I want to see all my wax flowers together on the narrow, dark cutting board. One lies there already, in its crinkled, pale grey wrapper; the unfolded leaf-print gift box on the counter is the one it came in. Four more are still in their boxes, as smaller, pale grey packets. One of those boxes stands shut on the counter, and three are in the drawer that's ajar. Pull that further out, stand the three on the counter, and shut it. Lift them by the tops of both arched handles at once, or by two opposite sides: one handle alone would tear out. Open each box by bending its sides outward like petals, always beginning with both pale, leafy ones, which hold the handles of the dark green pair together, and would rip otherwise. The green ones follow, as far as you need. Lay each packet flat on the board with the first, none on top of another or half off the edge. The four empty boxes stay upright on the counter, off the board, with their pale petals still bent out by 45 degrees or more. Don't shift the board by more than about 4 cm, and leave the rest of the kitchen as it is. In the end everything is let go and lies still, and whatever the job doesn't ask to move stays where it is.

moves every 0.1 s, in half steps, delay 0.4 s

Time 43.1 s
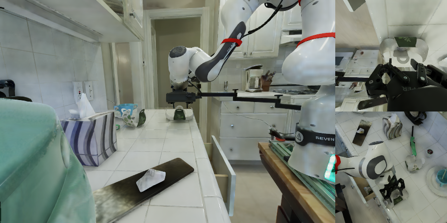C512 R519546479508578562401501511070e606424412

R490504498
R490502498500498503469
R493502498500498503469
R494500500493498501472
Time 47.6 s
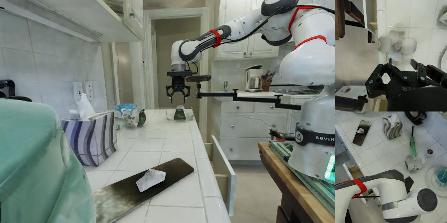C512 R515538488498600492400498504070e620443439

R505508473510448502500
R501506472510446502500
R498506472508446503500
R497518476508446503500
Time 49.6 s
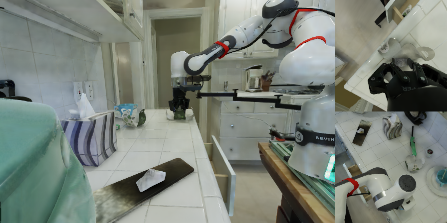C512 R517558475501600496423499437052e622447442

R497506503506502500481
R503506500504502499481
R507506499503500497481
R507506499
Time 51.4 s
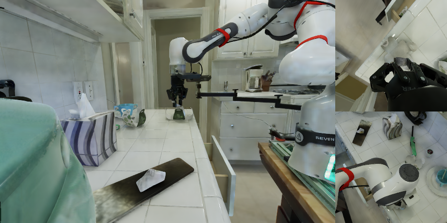C512 R514537477500600503421501438040e623439435

R509474495490496501490
R506474497493496501490
R501480499
R497488497
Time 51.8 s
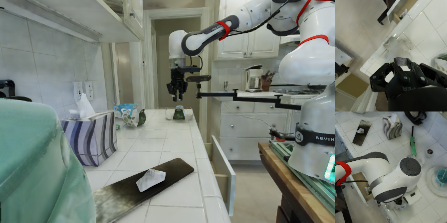C512 R515534476501600502422502438040e623436432

R496498496
R497502497
R499504499
hold
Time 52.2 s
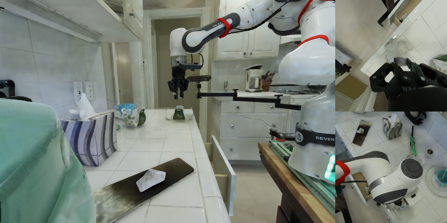C512 R516530476501600500423501437040e624436432

hold
hold
hold
hold
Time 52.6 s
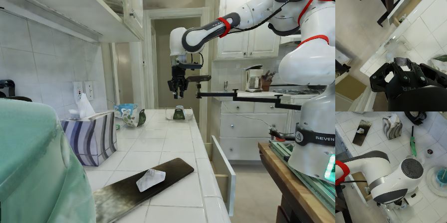C512 R516531476500600499423500436040e624437432

R484506474501492499490e491502502
R446522395499464496490e473510512
R404542275497424494490e442524523
R416542300497434494490e445522521
R411550218499408496490e423534525
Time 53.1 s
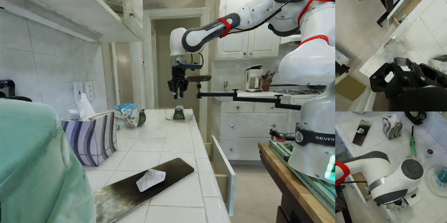C512 R516531475500600499423499436040e623437433

R447536307500432497490e447528519
R456540219499402499490e424542524
R474530301500426500490e444534519
R491530214500396503490e416548518
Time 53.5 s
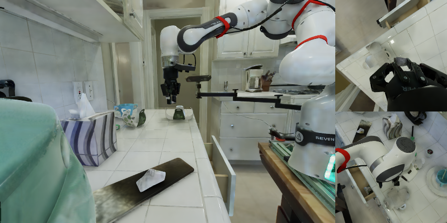C512 R501536439504600497454499411040e615440435

R498522298500424503490e439538513
R525518232500400506490e416548509
R551512210498388510490e404554502
R547510277498414510490e425546501
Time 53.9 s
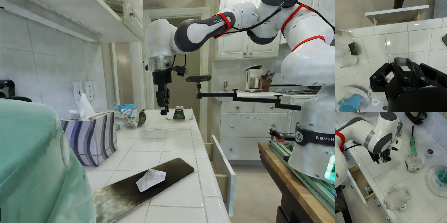C512 R497539401506600498498499400040e604444437

R557506300498422510490e428544496
R545504366500442508490e449536498
R529502419498460507490e470528503
R511502459497478506490
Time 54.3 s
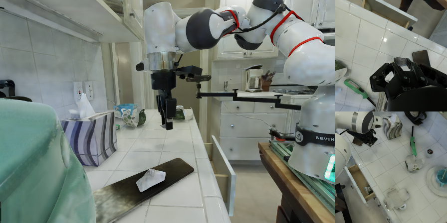C512 R503540365504600500542499409040e595448437

R499504487498490504490
R496504496498494504490
R496502498
R496502498
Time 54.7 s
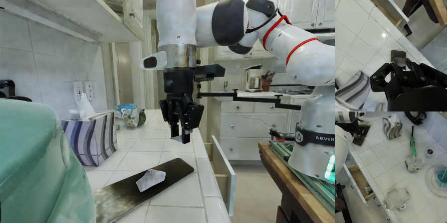C512 R509540348502600501561499421040e587452436

hold
hold
hold
hold
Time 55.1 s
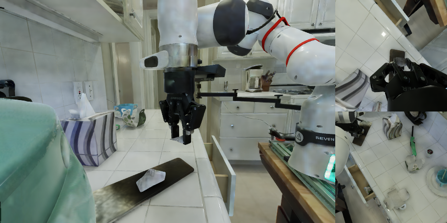C512 R508541348501600500563499422040e587453436

hold
hold
hold
R499526501
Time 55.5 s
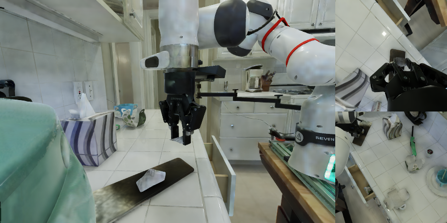C512 R508541348500600500564500423040e587454437

R500546503
R500560503
R501564501
R500548497
R499540493
R496534490
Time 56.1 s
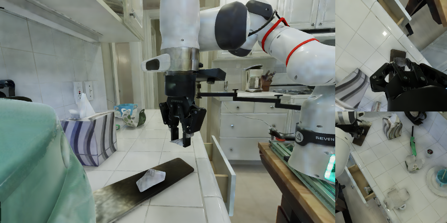C512 R508545349500600501565501424040e587454437

R496534490
R495532488
R495532488
R495530488
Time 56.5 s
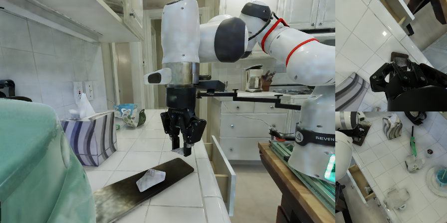C512 R509551350500600500565500424040e586456438

R498530489
R498528489
R498522489
R498516489
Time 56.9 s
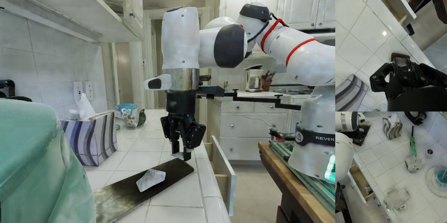C512 R509554350500600500565501424040e585457438

R495514488
R496512490
R496510490501502501517
R495506494501502501517
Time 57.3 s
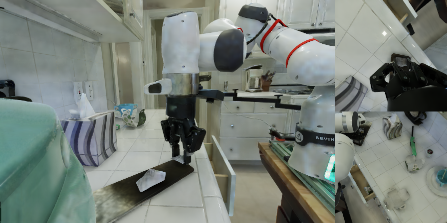C512 R509555350500600500565500424040e585457438

R496502498501502501517
R494500503501500499508
R496498504
R497498503
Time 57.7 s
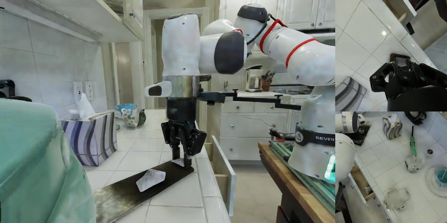C512 R509557348499600500564500423048e584458437

R500500503
hold
R503500503
R503500503
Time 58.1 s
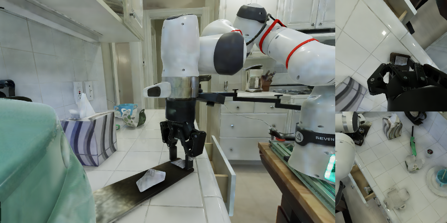C512 R508557348499600500563500423056e583458437

R503498503
R503498503
R504498504
R504498504
R503498503
hold
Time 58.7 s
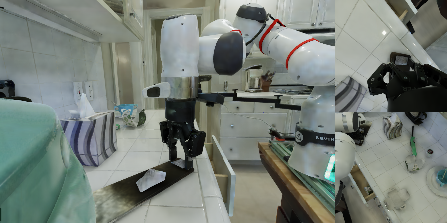C512 R508557348499600500564500423056e583458437

hold
hold
hold
hold
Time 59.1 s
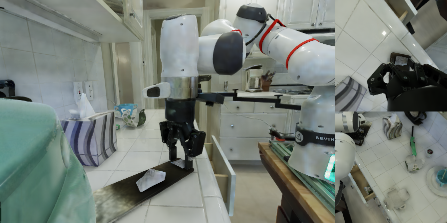C512 R508557349500600500564500423056e583458437

hold
hold
R500452497
R500408497
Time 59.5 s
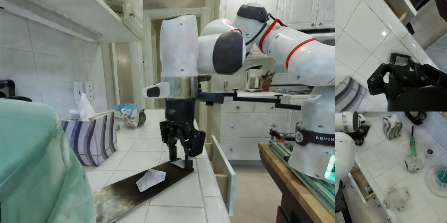C512 R508557349500600501564500423056e583457436

R508378520500504503505
R519374550501510504505
R532418582500514503500
R540462599500518503500
R550498604499520501500
R541508574499514501500
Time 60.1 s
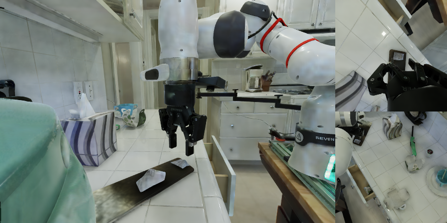C512 R509542348500600501563500422062e587454437

R541508568496514501494
R540504567494514503494
R545504578496516504500
R536500562494514505500
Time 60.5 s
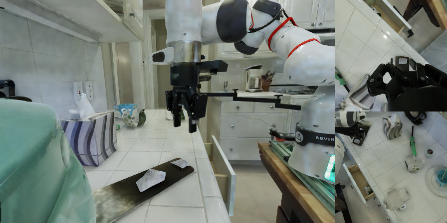C512 R514538363501600503556502417062e599452441

R536500565493514507500
R537500569494514508500
R539502581497516508500
R529500563497512508500
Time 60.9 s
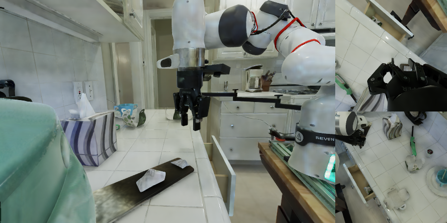C512 R519540373503600503550501413055e610452444

R529500566497512511494
R530500571498514510494
R535500582498516510500
R527498565498512510500
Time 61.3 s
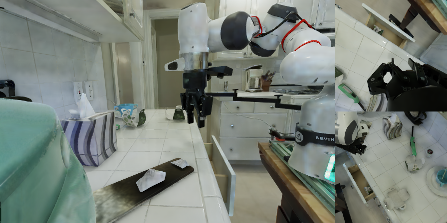C512 R525541383504600502543500410055e621454446

R527498568498514513500
R528498572500514511500
R534500583500516511500
R524498565500512511500
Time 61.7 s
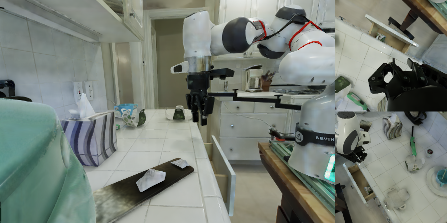C512 R530542394505600501536499407049e633457447

R526498566501514513495
R530502571501514513495
R532504582502516511500
R524502565500514511500
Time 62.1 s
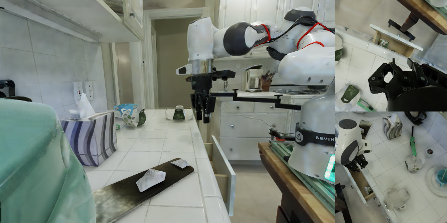C512 R535543403505600500530499405049e642459446

R526514563500516511495
R527528565500518511495
R533540571501522510500
R522530553500516511500
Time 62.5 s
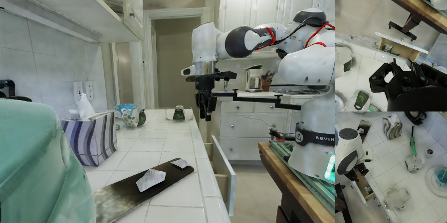C512 R540544413504600501523500403044e651461444

R514544536498518513493
R508560523499520514493
R505574517501524513495
R501560510501522513500
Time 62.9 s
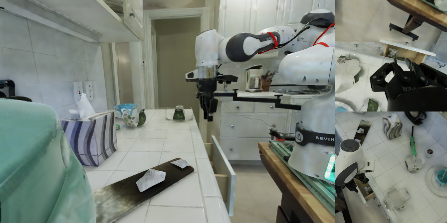C512 R545549423506600501514500401039e658464442

R497552503502520514493
R493544498502518514493
R490542495502516514495
R490536495502514514500
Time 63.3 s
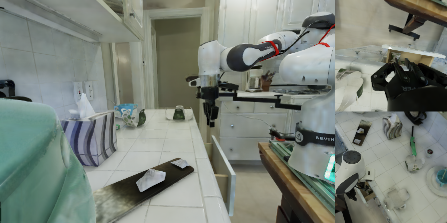C512 R549559427506600500506500400032e661466441

R487530495502512514500
R486524494501512513500
R485520492501510513500
R485518492501510513500
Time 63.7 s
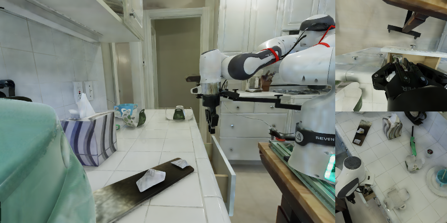C512 R550565428506600500499500400024e662468442

R483518494502510514500
R482518492502508514500
R481512491501508513500
R481506491502506511500
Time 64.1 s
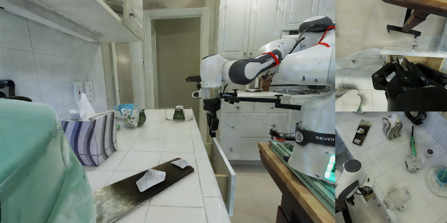C512 R551569428506600500496500400024e662469442

R479500489502504511500
R478500491504504513500
R478500491502504511500
R478500491502504511500
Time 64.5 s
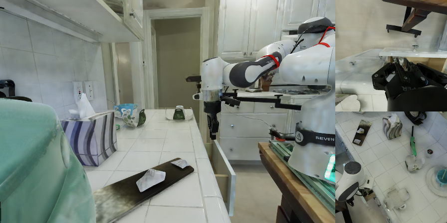C512 R552571428505600499494500400024e662470442

R483500491501502510500
R488500492500502508500
R493498495
R497498497
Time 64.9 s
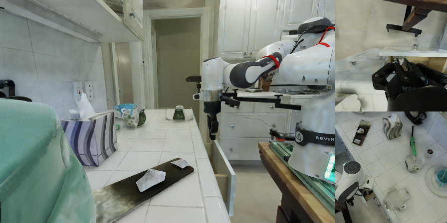C512 R550571428503600501493501400024e662470442

hold
hold
R504500502
R504500502
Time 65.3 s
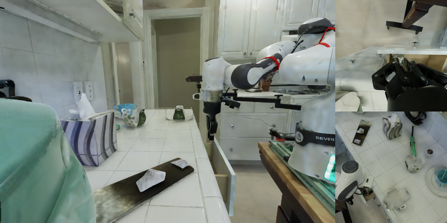C512 R549572427500600501492501400024e663471442

hold
hold
hold
hold
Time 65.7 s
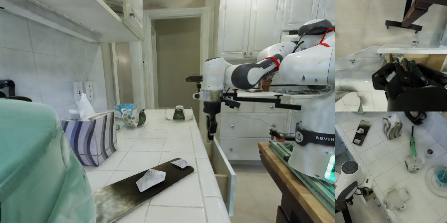C512 R549571427499600500491500400024e663472442

R501522501
R500544503
R499562501
R496572498
R490558498
R486542499
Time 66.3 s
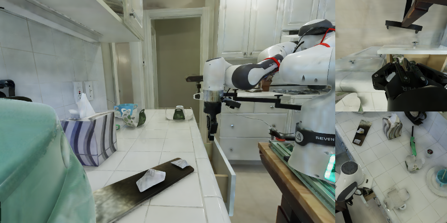C512 R550573427499600501492501400024e664472442

R496522501
R508510500
R538504500496502493500
R570504496489502485500
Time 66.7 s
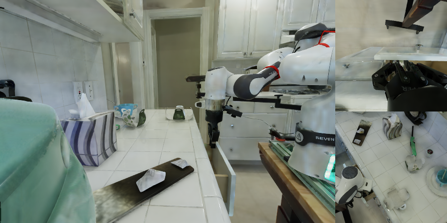C512 R551583427499600500493500400024e663475443

R574504494488502484500
R597502492485500478500
R613502493483498472500
R605502493486498473500
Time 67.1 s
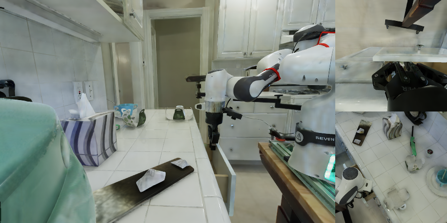C512 R552584427499600499492499400024e664476443

R615502492486498470500
R619500490486496470500
R605498490488496473500
R605496490487496471500
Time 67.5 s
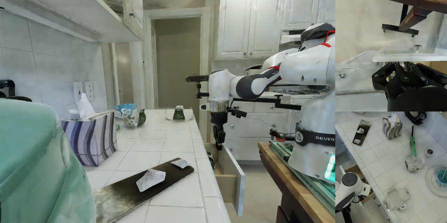C512 R563584426505599490492490401024e671475438

R601496491487496474500
R595494491487496474500
R578494493491498478500
R571494494494498481500
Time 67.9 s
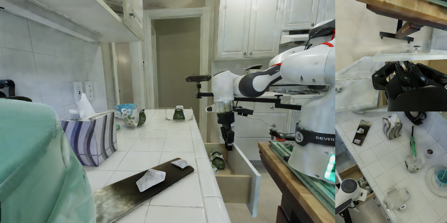C512 R572585425512598484491485401024e675473434

R565494494496496484500
R563494494498496486500
R560494494498496486500
R553494495498498486500
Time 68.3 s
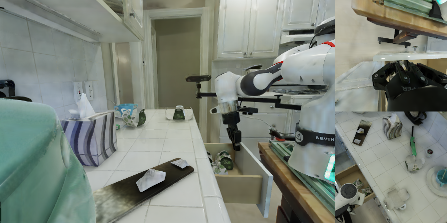C512 R580585424517596480491481402024e678471430

R544494495499498487500
R533492497499496487500
R523492498499496487500
R516492499499496487500
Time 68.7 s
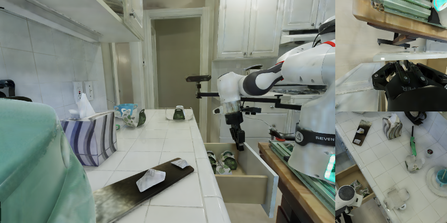C512 R584585424518596479490480402025e680470428

R510492499499496487500
R510492499499496487500
R510492499499498487500
R510492502499498490500
R508492503499500490500
R508492503499500490500
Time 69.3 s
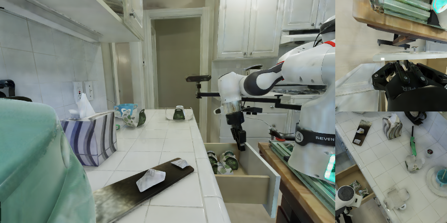C512 R584585424519596479491480402025e680469428

R508492503499500490500
R510494505500498492500
R510494505502498493500
R510496505502500493500e484478504
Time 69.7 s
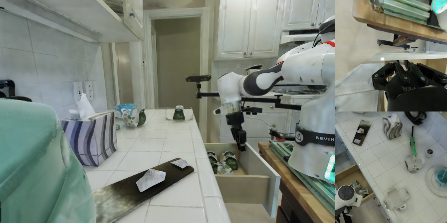C512 R584585423519596478491480402025e679469428

R508498503e490484501
R508500503
R507502502
R506502500
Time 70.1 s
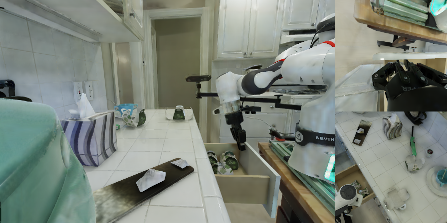C512 R584584423522595478491480402025e677467430

hold
hold
hold
hold
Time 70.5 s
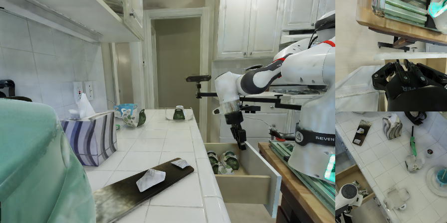C512 R585584424524595479491481402025e676466430

R482472501
R463442501500500503500
R433426504505500517506
R409422508513500532506
R396430506515502543510
R387432498515502552506
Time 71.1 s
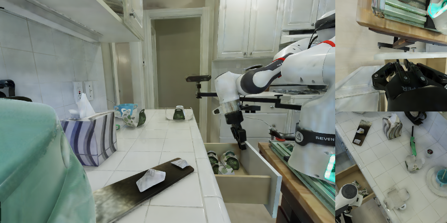C512 R585581424525594478490480403025e676465430

R411452495510502543500
R439468496507502531500
R459482497503502521500
R466486499502502517500
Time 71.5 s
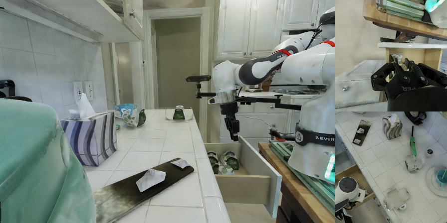C512 R573571426513598485493486401037e676463428

R467486500504502516500
R469488502502502514500
R476490500502500511500
R484492501501500507500
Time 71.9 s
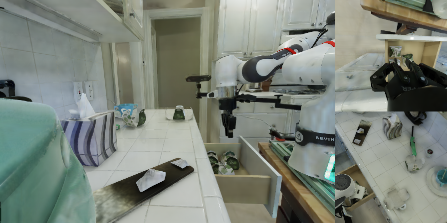C512 R569569425506599487493487401037e679465426

R492496500
hold
hold
hold
